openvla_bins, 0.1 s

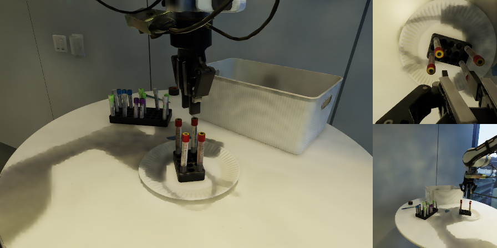R 9 -38 504, 0 89 45, -42 -41 81, 30. Camera 346, 3 -90 -44

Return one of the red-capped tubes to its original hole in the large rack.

129 127 133 128 128 128 89
